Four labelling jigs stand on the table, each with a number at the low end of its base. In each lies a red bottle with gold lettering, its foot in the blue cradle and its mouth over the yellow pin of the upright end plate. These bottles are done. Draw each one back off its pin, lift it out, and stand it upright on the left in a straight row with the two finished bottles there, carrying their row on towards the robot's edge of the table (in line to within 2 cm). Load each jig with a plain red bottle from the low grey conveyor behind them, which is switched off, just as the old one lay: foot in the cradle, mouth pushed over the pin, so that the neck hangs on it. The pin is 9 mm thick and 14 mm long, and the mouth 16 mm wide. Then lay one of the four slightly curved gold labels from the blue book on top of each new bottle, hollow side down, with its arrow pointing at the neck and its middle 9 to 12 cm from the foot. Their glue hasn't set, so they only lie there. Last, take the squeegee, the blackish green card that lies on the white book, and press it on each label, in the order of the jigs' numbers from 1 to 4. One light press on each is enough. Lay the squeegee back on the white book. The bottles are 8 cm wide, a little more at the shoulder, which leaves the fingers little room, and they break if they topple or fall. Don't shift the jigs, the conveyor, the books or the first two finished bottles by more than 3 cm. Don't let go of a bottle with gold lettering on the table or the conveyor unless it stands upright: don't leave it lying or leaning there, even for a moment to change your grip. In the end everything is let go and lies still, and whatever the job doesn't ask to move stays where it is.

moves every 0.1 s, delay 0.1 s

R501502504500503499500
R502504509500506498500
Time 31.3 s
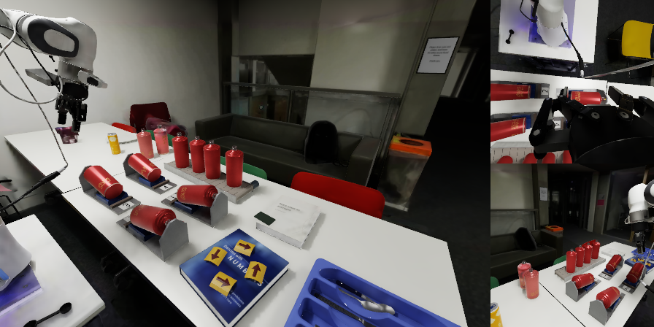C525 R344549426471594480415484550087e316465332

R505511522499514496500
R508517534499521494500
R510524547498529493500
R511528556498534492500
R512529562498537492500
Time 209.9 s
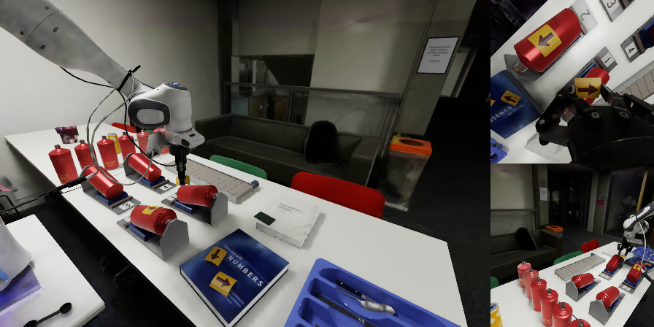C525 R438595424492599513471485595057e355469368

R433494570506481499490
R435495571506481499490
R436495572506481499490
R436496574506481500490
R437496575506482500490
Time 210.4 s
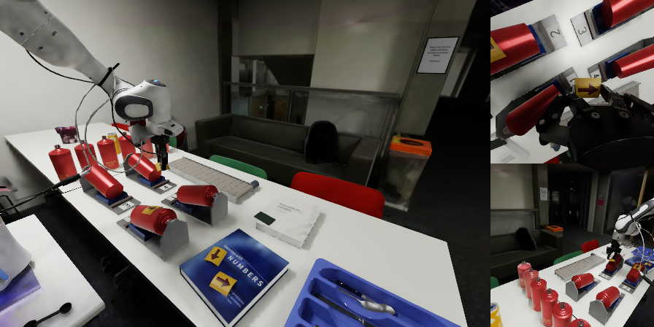C525 R412594450486598515449480584057e348467371

R438496578506482501490
R440498583506481501490
R444503582505482502490
R447507580505484502490
R456516571504487502490
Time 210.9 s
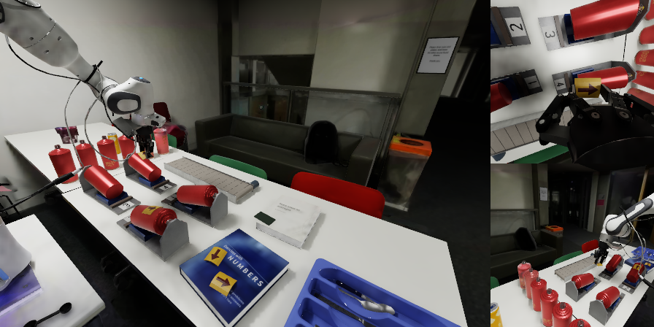C525 R381592478480597516428474565057e345469378

R464522563504489502490
R478528551503492501490
R487532542503495500490
R498528532502498499490
R504523525
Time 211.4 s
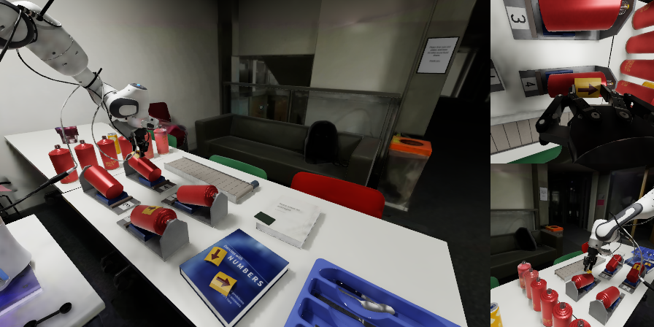C525 R365600494474595515421470554057e348475389

R508514520
R510507518502500498490
R510503516502500498490
R510501515502501497490
R509502514502501497490
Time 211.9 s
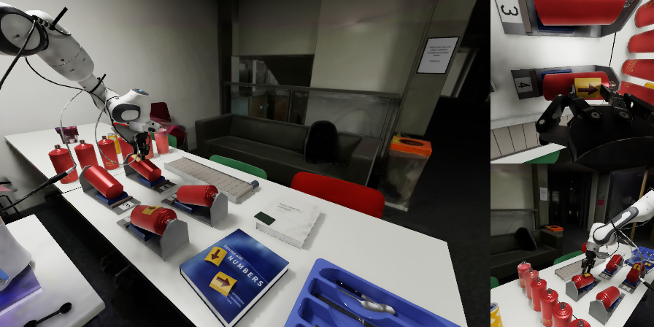C525 R364604496473595515421469553057e350478393

R509502514502501498490
R508503512
R506503509
R504503505
R502501502
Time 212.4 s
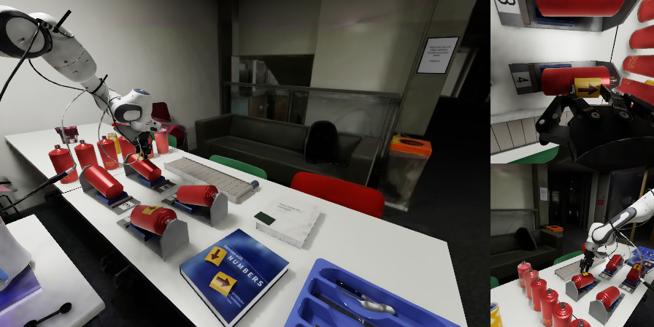C525 R366604500474595517421469553057e351479394

hold
R501498498
R500498498
R500499497
R500499498
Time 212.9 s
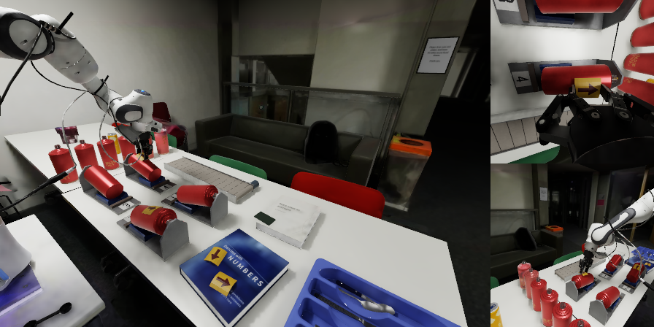C525 R367605500475595517421469553057e352480395

R499499498
R499499498
R499498498
R499498498
R500498498
R500498498
R500499497
R499499497
R499500497
R499500497
R499500497
R499500498
R498503498
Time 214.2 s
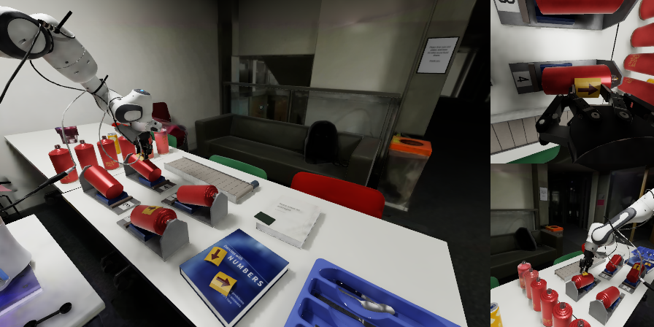C525 R367604500475595517421470554057e351479394

R497505499
R497508500
R497509502
R498508503
R499509505
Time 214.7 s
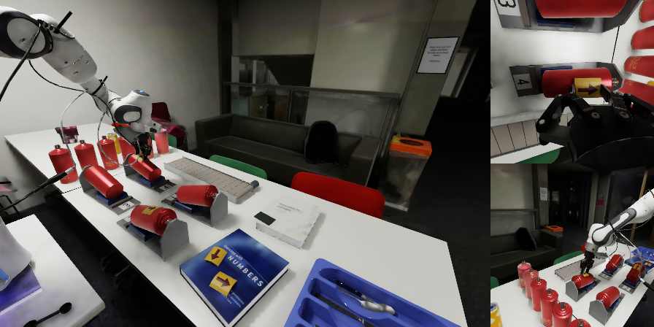C525 R366605499475595516421470554057e351479394

R499511506
R500510507
R500509507
R501508507
R501507507
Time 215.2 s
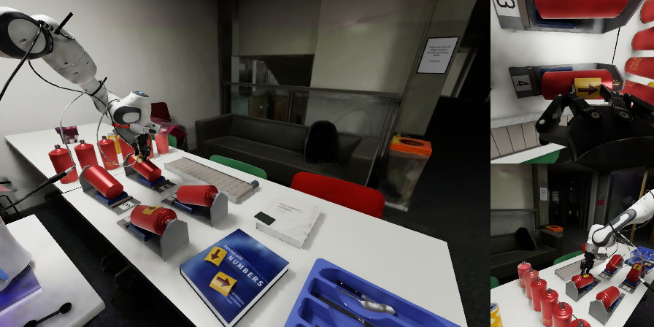C525 R365607498475595516421470553057e351479395

R502507508
R501506508
R501506507
R500504506
R500502505
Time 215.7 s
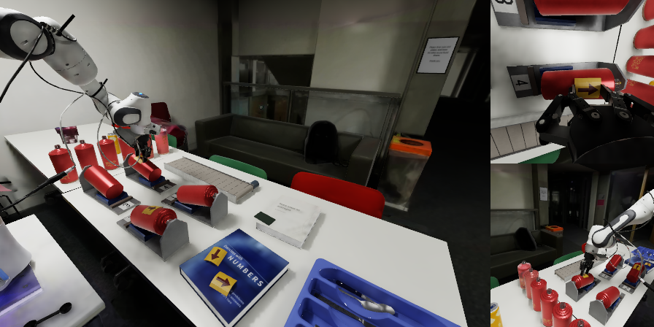C525 R365608499475595517421470554057e351480395

R500502504
R499502503500500500514
R499503502500500500505
R498503501500499500505
R499502501
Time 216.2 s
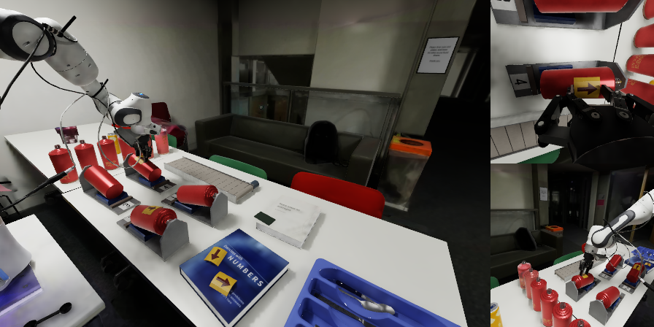C525 R366608500476595517421470553062e351480396

R499503499
R500503499
R500503499
R500503499
R500503499
R500503499
R500503499499500500507
R499504499499500500507
R499503499499500500505
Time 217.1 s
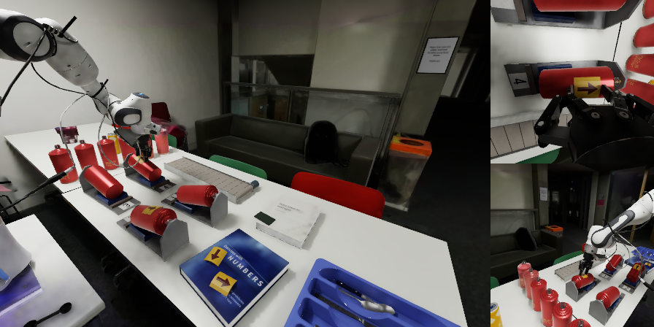C525 R365608500476595517421470553063e351481396

hold
hold
hold
R499502499
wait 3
R499501499500500500512
R500500499500500500512
R500498499500500500511
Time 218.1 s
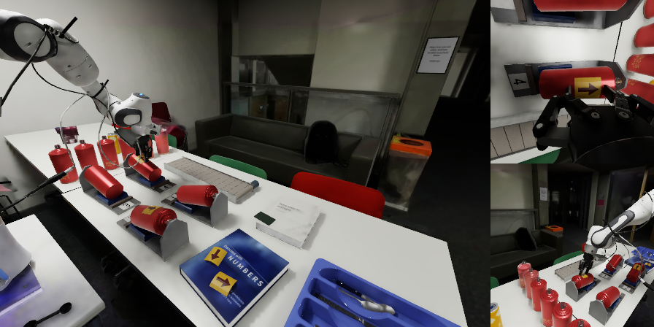C525 R365609500475595517421470553070e352481396

R502493499
R504485497
R507477496
R516465487500504500500
R524454477499508500500
R534449461498516500500
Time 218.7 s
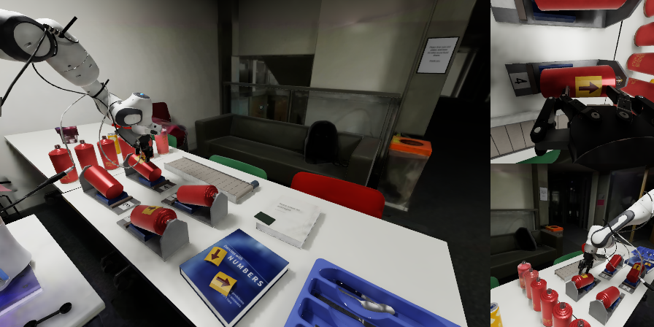C525 R367607500476595518422470555081e351480395

R541450446497522500500
R547460429496531500500
R551470417496537500500
R553480410496542500500
R556486407496545500500
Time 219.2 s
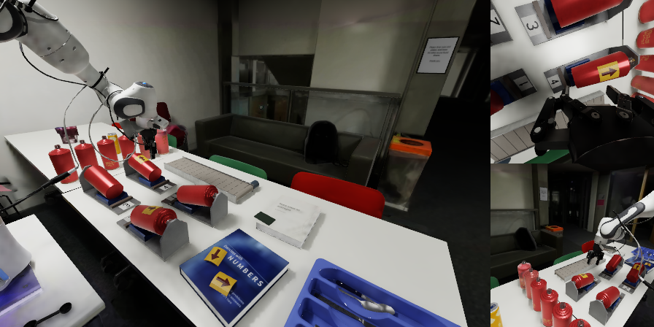C525 R386596483483597519444475579081e348472383

R556489407497547499500
R556490408497548499500
R556490410497548498500
R556490410497547498500
R557491411496547498500
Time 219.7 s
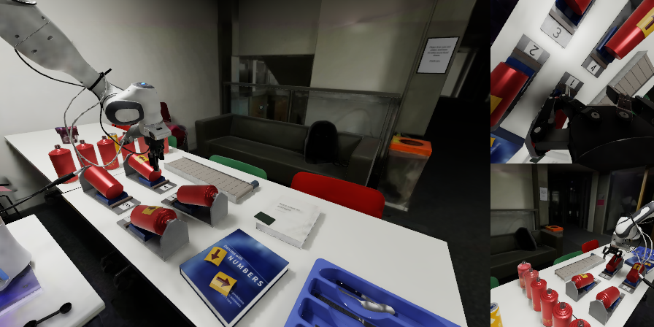C525 R410596451496598519499481598081e345467370

R557491412496547498500
R557492413497547499500
R556493415497547500500
R556493416498547501500
R557494418498547502500
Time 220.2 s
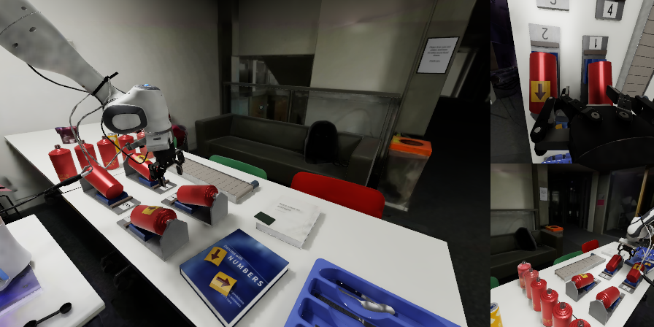C525 R434596418506599512556486582081e347466363

R559495419499547504500
R562496421499547505500
R563498421498547506500
R564499422498547507500
R565500424499547507500
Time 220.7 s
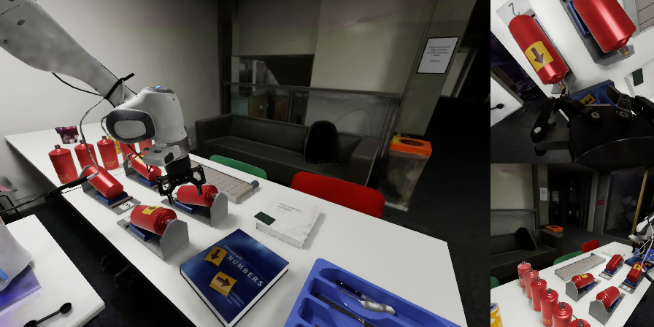C525 R456596385509599506593489534081e355468360

R566500425499547507500
R564503429500546507500
R562505433501544507500
R554514444502539506500
R547521452502534506500
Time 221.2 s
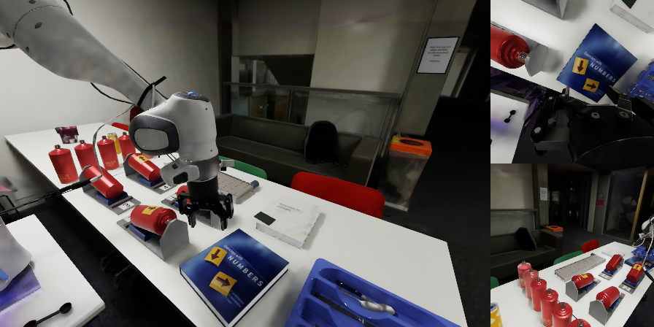C525 R476597357506600499598494482081e369474361

R534533467502525505500
R525541477502519504500
R513549489503512503500
R506553496503508502500
R503549500504505500500
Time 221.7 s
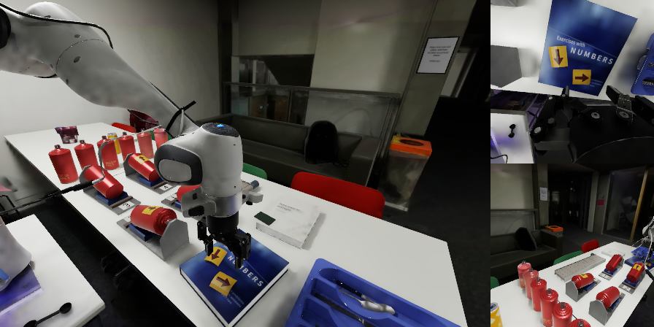C525 R488612341500600497588499452081e386488363

R501544503504503500500
R501532503505502499500
R501522503505501499500
R502511503505501498500
R502504503505500498500
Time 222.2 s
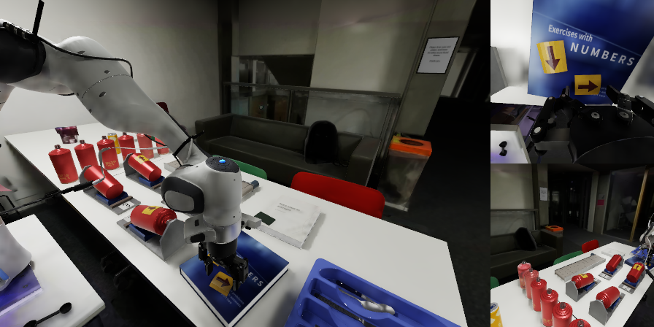C525 R486629341498600496586499449081e393496365

R502499503505500498500
R502496503506500499500
R502495503506500499500
R502495503506500499500
R502494503505500499500
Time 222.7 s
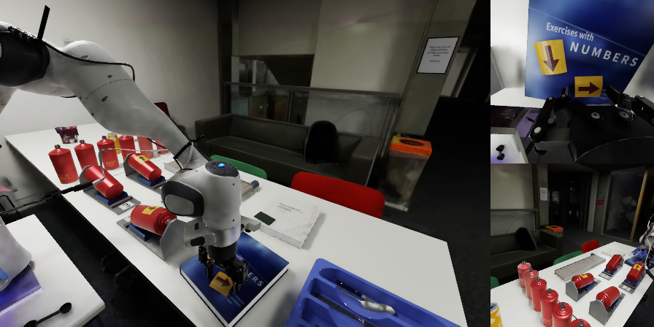C525 R486631341499600496586499449081e393497365

R502494504505500499500
R501494503505500499500
R500494502504500499500
R498495501
R497495502
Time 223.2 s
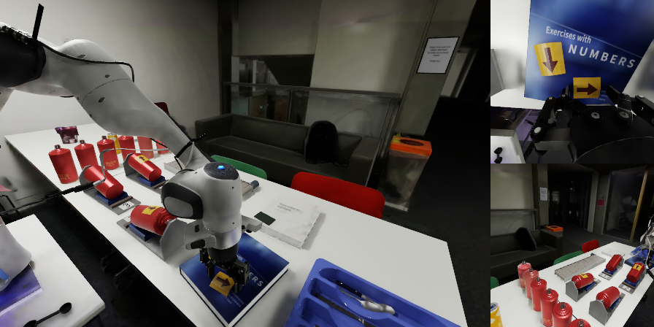C525 R488630341500600500586500449081e394497363

R496497502
R495499502
R495501501
R495501500
R497501499
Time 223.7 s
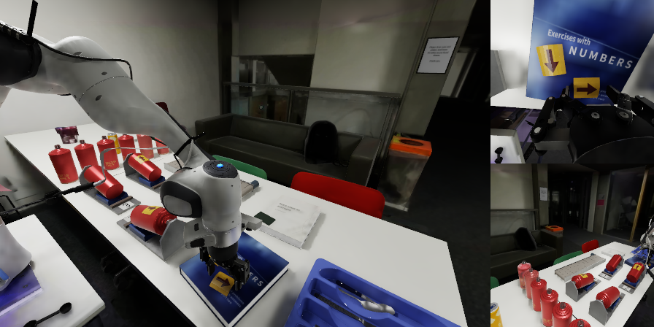C525 R487629342501600501586500449081e393496363

hold
hold
hold
hold
R500500500499500500460
R500500500499500500460
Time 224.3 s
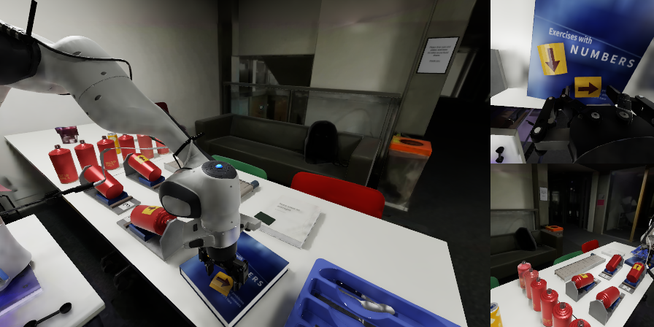C525 R487629342500600501586500449080e393496363

R500500500499500500460
R500500499499500500460
R500500498499501500460
R500500497499501500460
R500500497499501500460
